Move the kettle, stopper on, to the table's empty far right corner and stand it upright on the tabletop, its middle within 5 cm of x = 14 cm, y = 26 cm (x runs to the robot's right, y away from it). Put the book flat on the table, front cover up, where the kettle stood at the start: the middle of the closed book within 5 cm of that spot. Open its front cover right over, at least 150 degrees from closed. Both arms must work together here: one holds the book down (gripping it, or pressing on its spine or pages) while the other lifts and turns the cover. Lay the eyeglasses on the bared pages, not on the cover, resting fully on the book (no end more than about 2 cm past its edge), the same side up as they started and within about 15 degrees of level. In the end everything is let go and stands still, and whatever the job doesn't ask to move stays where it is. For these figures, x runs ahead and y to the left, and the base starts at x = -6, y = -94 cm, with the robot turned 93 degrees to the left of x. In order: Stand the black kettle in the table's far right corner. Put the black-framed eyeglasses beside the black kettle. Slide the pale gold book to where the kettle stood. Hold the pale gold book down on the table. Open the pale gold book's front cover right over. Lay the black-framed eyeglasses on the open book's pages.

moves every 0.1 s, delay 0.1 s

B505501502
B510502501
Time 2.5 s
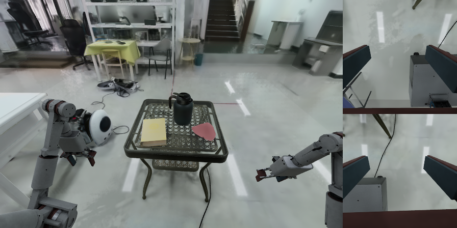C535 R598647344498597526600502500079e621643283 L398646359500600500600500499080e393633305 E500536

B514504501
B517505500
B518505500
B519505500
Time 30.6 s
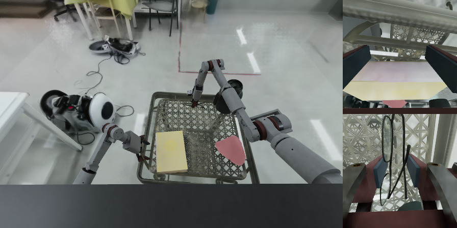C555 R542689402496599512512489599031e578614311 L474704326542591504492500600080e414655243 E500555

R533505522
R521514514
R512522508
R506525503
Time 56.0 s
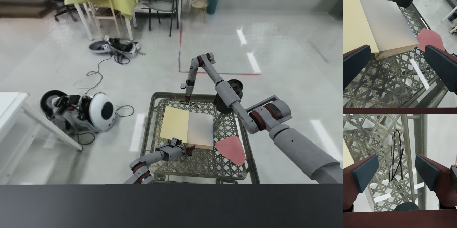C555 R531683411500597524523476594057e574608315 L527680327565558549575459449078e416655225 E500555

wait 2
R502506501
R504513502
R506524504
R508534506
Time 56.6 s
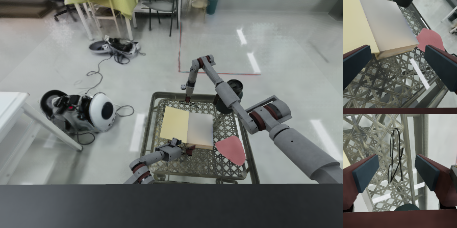C555 R532687412500597525523476594057e573607315 L527680327565558549575459449078e416655225 E500555

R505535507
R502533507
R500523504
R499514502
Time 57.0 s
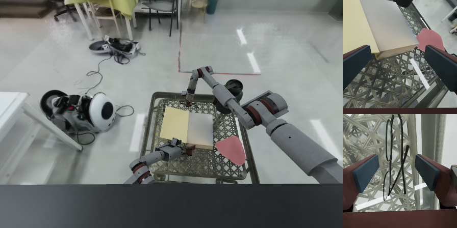C555 R534703414501597524523476594057e569602317 L527680327565558549575459449078e416655225 E500555

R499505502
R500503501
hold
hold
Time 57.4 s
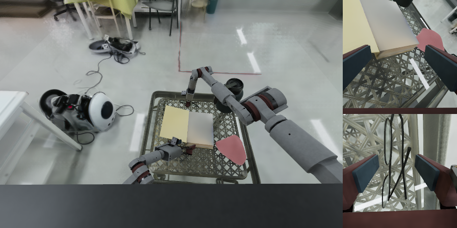C554 R528702420501597524524476594057e560598322 L521678332566558549575458448078e409655231 E500555

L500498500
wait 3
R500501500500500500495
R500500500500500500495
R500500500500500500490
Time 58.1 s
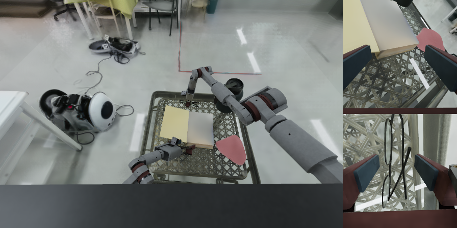C554 R528702420501597524524476594054e560598322 L520678332566558548575458448078e409655231 E500555

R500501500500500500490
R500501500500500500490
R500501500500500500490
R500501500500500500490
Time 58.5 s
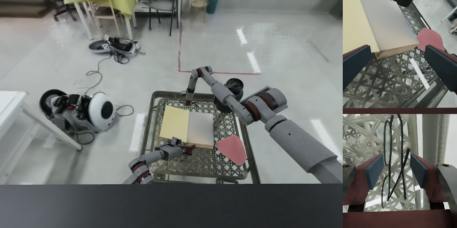C554 R528702420501597524524476594042e560598322 L520678332566558548575458448078e409655231 E500555

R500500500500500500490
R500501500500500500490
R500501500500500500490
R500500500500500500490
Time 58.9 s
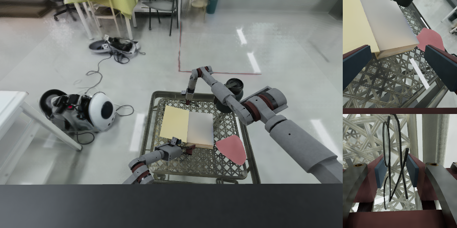C554 R528702420500597524524476594029e560598322 L520678332566558548575458448078e409655231 E500555

R500500500500500500495
R500501499500500500495
R500496500500500500495
R500492500500500500505
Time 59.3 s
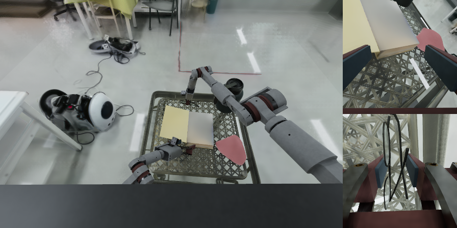C554 R528702420500597524524476594028e561599322 L520677332566558548575458448078e409655231 E500555

R500481501
R501473500
R501470501
R501469502
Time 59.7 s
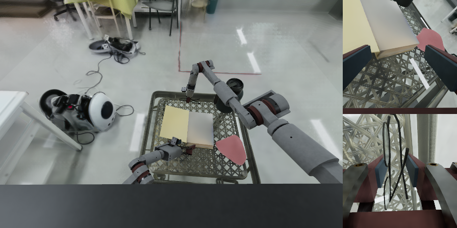C554 R528692419501597524524477594028e565603321 L520677332566558548575458448078e409655231 E500555

R500479501
R500488501
R501494500
R501498500
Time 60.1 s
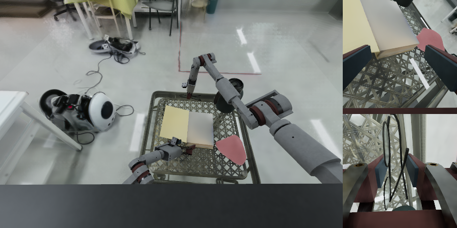C554 R528685419501597524523476594028e567604322 L520677332566558548575458448078e409655231 E500555

hold
hold
hold
R501500496500503500500
R502500493500505500500
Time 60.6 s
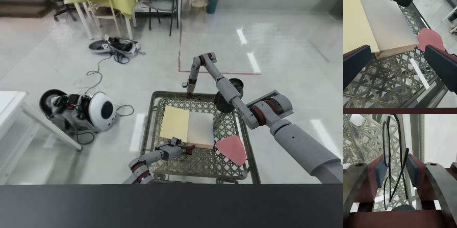C554 R528684419501597524525476594028e567605321 L520677332566558548575458448078e409655231 E500555

R505500484500509500500
R507500475500514500500
R509501468500518500500
R510500463500521500500
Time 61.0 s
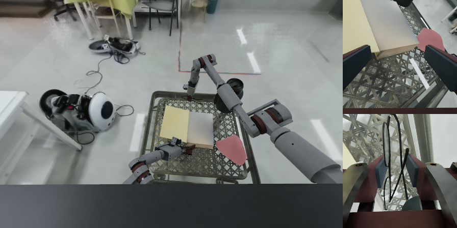C554 R531683411505597523542477588029e570613317 L520677332566558548575458448078e409655231 E500555

R510501462500521500500
R510501462500521500500
R511501460500520500500e500526475
R510502458500519500500e500526473
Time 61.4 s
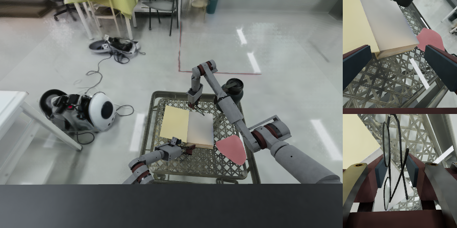C554 R536683394514597520568476569029e573624308 L520677332566558548575458448078e409655231 E500555

R510504456500518501500
R511505456500515500500
R510508463500511500500
R507509470500508500500
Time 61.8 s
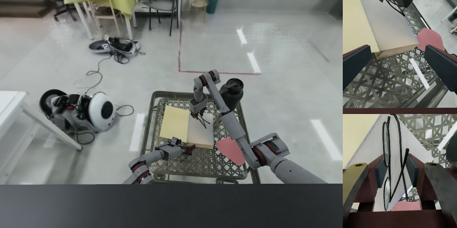C554 R540684377518597516583476551029e573633297 L520677332566558548575458448078e409655231 E500555

R505513481500505500500
R502518491
R502515496
R501511498
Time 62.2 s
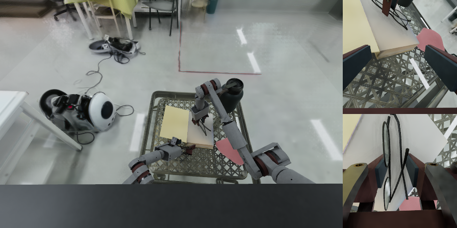C554 R542689369519597515587476544029e575639290 L520677332566558548575458448078e409655231 E500555

R500505499500501500522
R500501500500501500522e504499503
R500501500500500500515e504499503
hold
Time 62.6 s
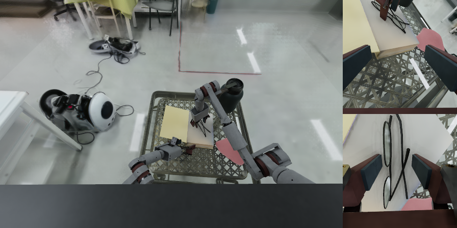C554 R542691369519597515587476543048e576639290 L520677332566558548575458448078e409655231 E500555

hold
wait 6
R499494499
R498489498
R496478497
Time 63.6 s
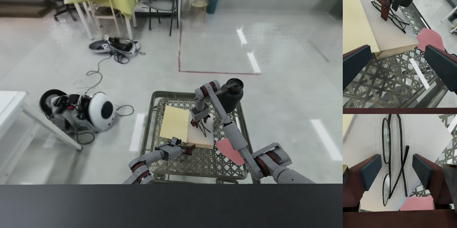C554 R542690368519597514587476543049e576639290 L520677332566558548575458448078e409655231 E500555

R495468495
R503467493500500500529
R513470492500500500529
R527473489501500500518
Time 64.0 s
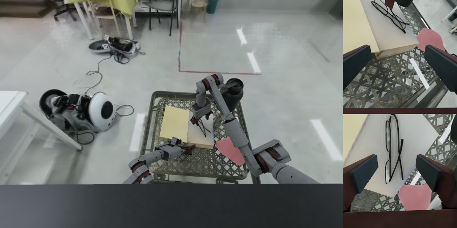C554 R542678364520597514587476543067e576637292 L520677332566558548575458448078e409655231 E500555

R537474486
R537478487
R534480489
R523486492
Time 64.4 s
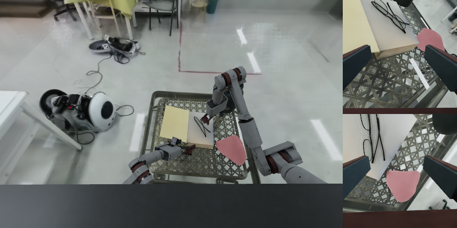C554 R557666359520597515587476543077e585638293 L520677332566558548575458448078e409655231 E500555

R514492496
R506497498
hold
hold
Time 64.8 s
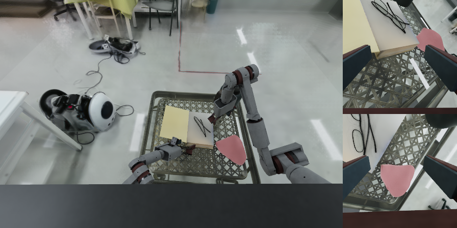C554 R562663357520597515587476543077e589638292 L520677332566558548575458448078e409655231 E500555

hold
hold
hold
hold
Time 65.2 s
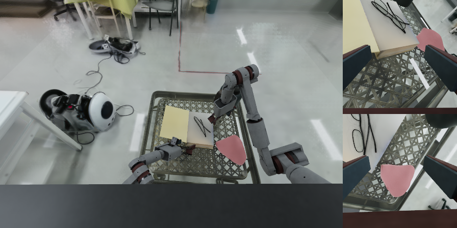C554 R562663357520597515587476543077e589638292 L520677332566558548575458448078e409655231 E500555

hold
hold
hold
hold
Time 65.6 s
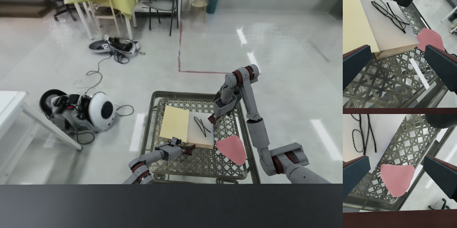C554 R562663357520597515587476543077e589638292 L520677332566558548575458448078e409655231 E500555

hold
hold
hold
hold
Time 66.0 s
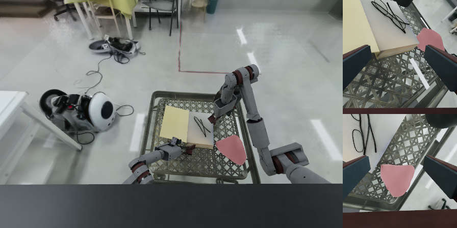C554 R562663357520597515587476543077e589638292 L520677332566558548575458448078e409655231 E500555

done
